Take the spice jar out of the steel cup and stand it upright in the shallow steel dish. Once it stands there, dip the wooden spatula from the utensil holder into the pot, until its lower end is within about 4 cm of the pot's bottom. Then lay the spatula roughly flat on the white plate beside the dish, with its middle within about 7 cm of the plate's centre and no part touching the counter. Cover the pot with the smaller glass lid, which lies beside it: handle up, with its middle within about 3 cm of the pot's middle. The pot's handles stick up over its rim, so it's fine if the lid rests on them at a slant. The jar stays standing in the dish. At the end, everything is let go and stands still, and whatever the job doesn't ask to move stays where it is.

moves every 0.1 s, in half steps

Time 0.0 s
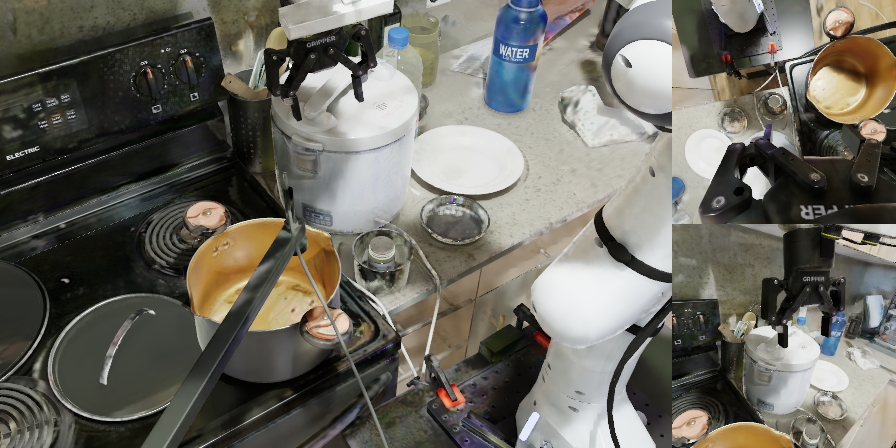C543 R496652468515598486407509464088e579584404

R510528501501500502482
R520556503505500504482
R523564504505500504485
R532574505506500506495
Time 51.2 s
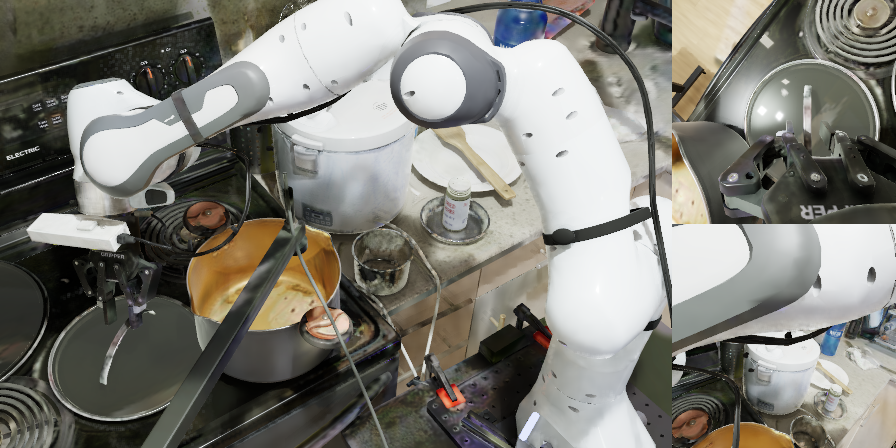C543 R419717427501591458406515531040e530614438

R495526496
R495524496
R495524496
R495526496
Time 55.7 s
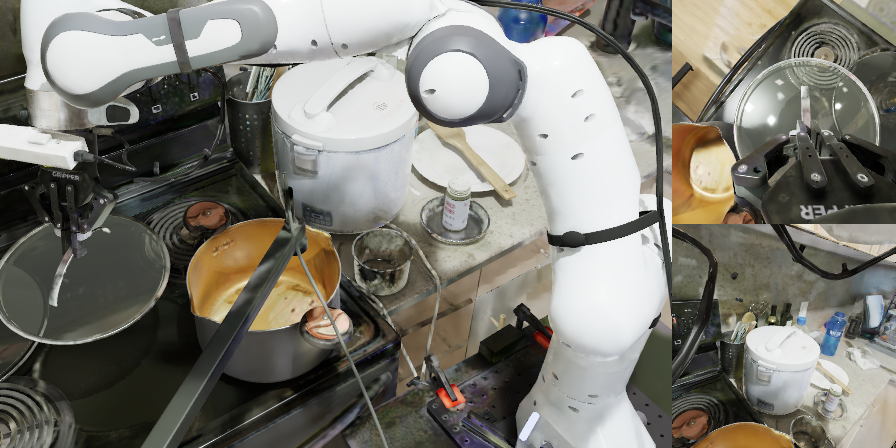C543 R411679429493593464405505530011e533607431

R626456513501502497490
R627460510
R625466507503502501490
R622468506
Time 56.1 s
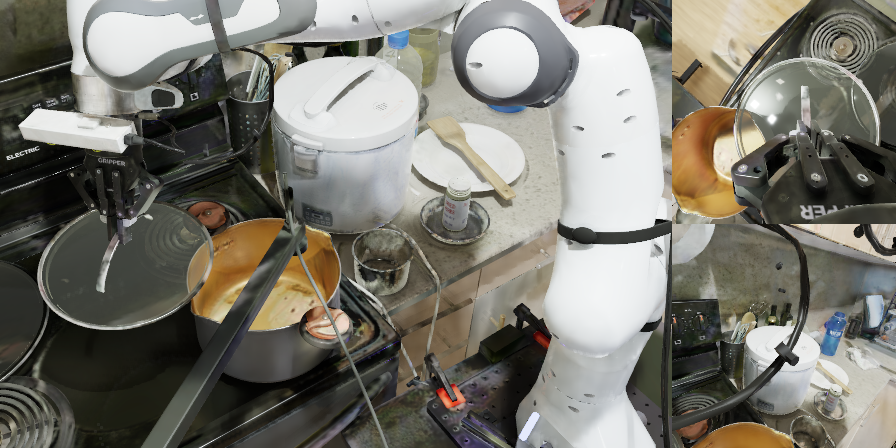C543 R426677432495593464405506530011e545597428

R619470505505504504490
R619470505505504504490
R618470506505504504490
R618470506505502504490
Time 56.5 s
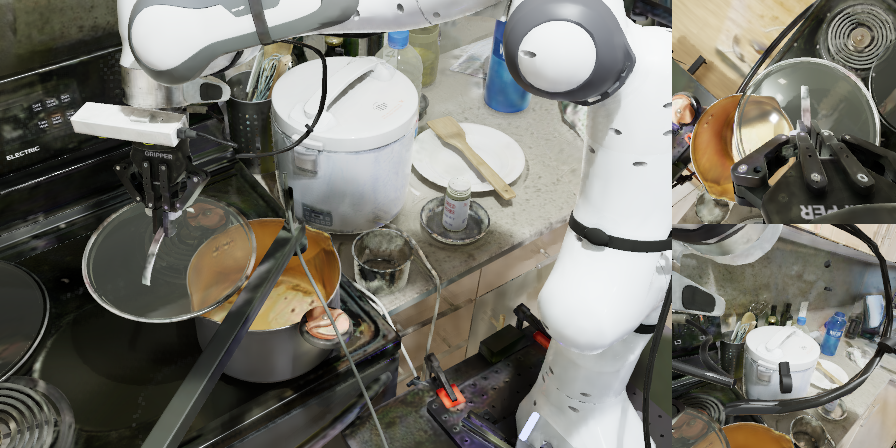C543 R441676434495594465405506530011e557590421

R617472509505502504490
R615474510505502504490
R612476509505502504490
R601492506505502504490
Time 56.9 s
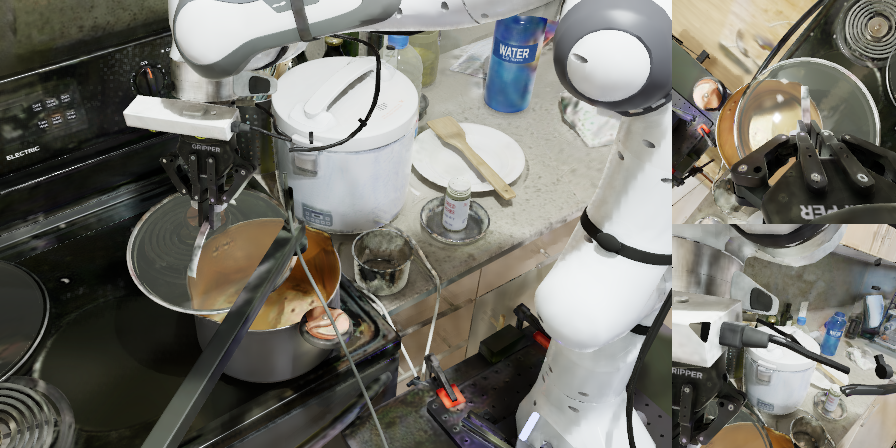C543 R456675437495594467405505530011e567586412

R588506502
R571516497
R555518497
R542512497
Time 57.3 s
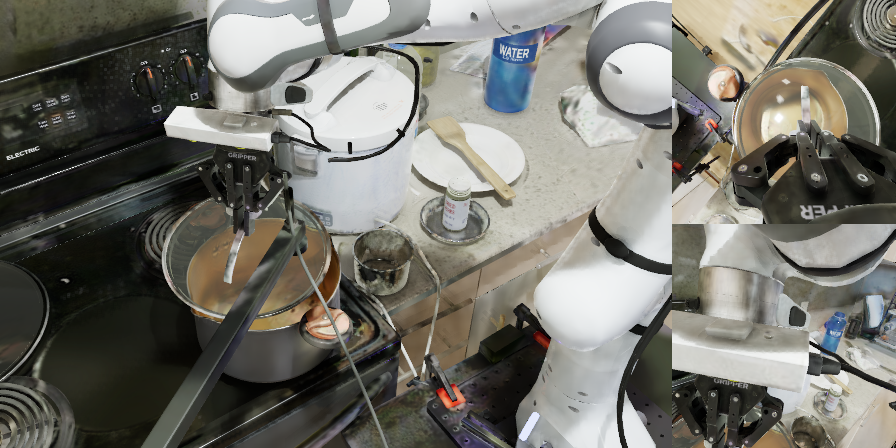C543 R467680438495595468405505530011e573584407

R533504498
R524496498
R514494497
R507494496
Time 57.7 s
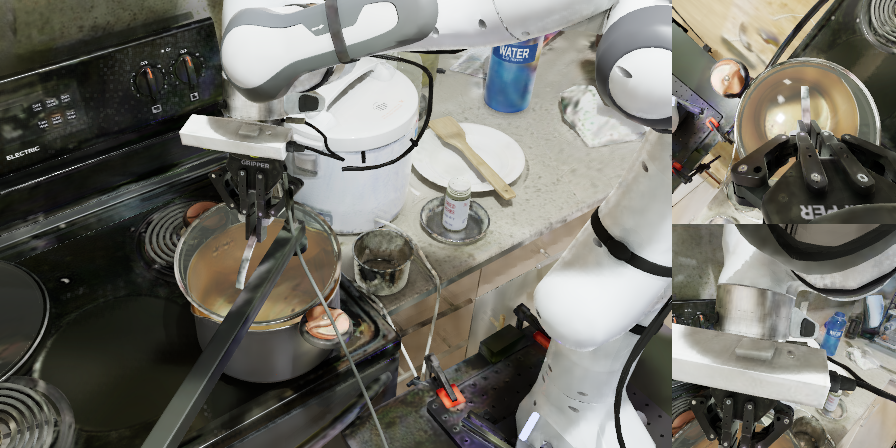C543 R470683438494595468405504530012e575584405

R507500496
R505498497
R504502495
R503502496
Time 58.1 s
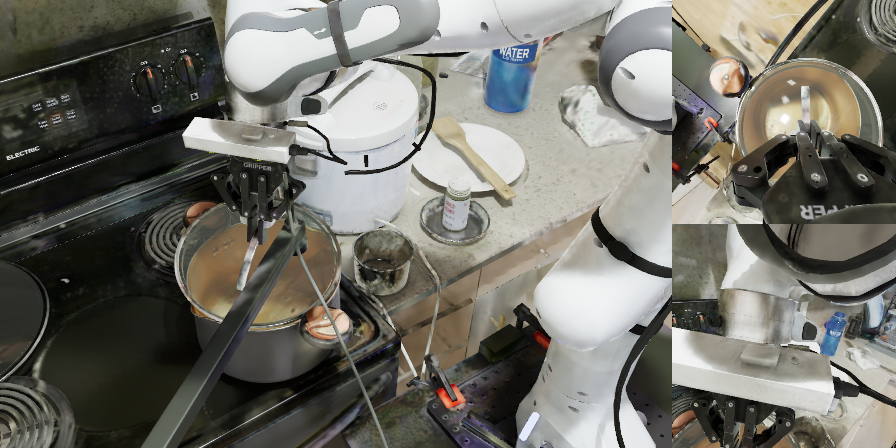C543 R470684438494595469405504530012e575584404

R503500496
R501498497
R500496496
R500494496
R500494496
R500494496
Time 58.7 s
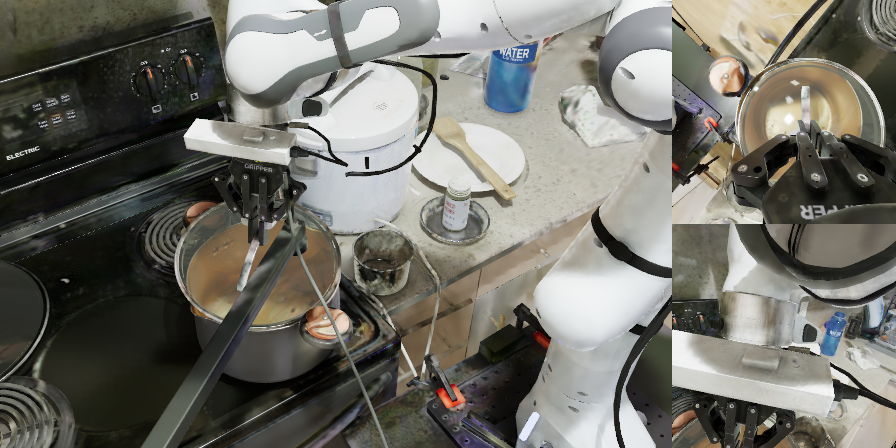C543 R471684438493595468405503530012e575584404

R500494496
R500496496
R500496496
R500496496
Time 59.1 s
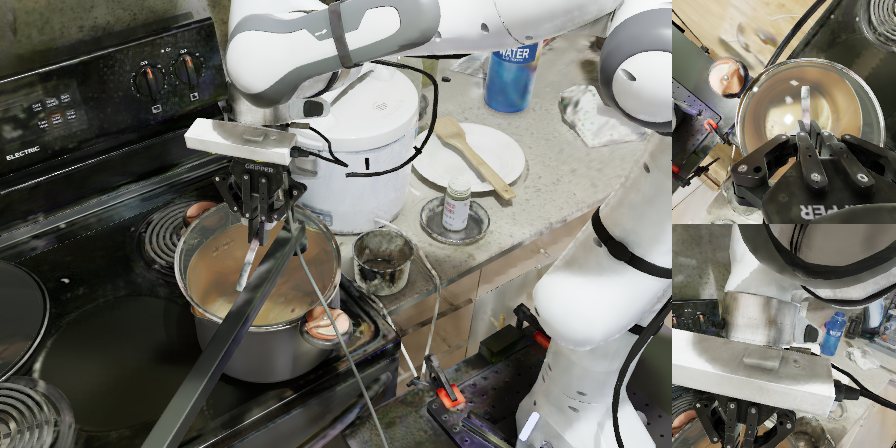C543 R471684438493595468405503531012e575584404

R501496497
R499496498
R497496499
R498496501
R498496501
R498496501
R498496501
R498496501
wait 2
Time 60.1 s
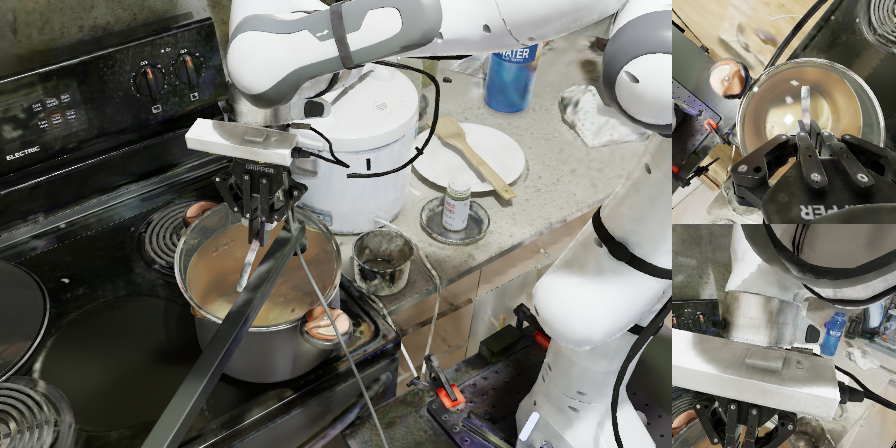C543 R471684438492595468405503531012e576584403

R498498501500500500529
R498498501500500500529
R498498501500500500528
R503504501499500498519
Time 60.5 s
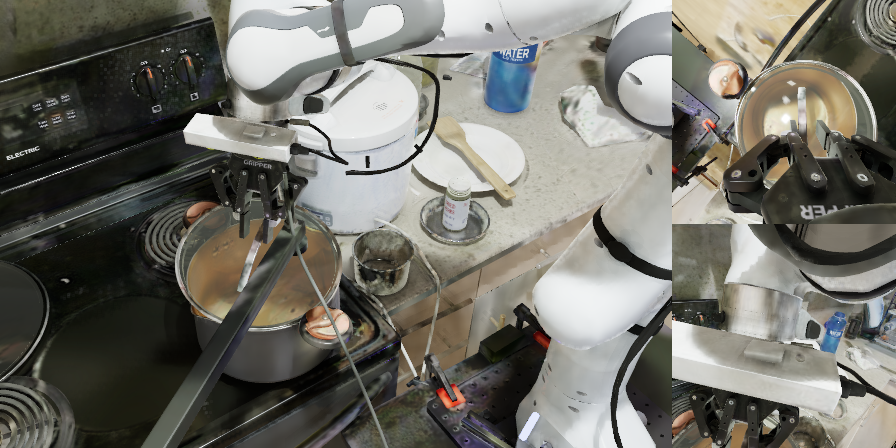C543 R470682438491595469405501531035e576584403

R506512499498500496509
R506512499
R506512499
R506512499
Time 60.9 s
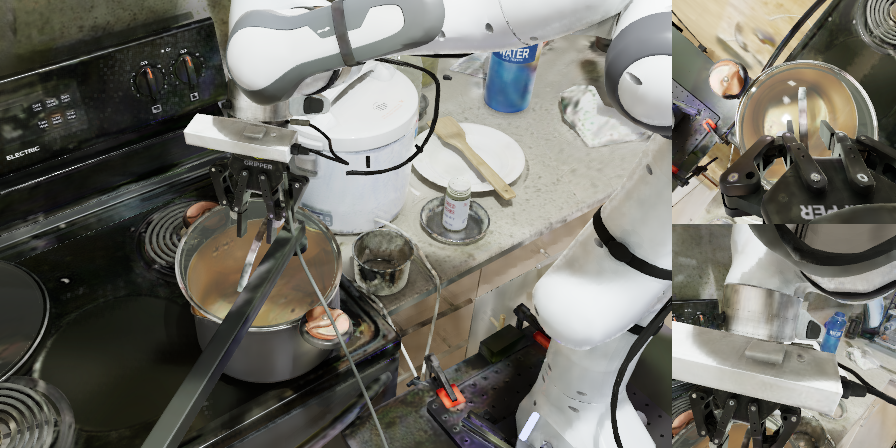C543 R470682438492595469405502531040e576584403

R504510500
R503506501
hold
hold
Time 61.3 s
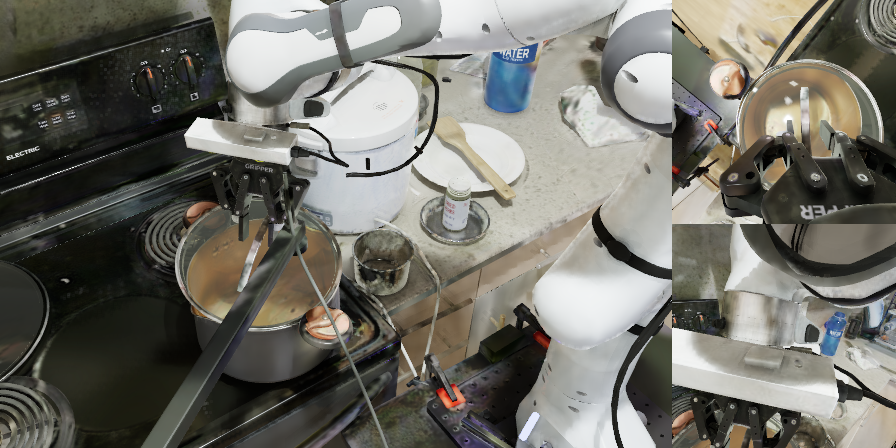C543 R471684438493594468405503531040e576584403

R500484504
R501470506
R502432512
R503396519
R505388522
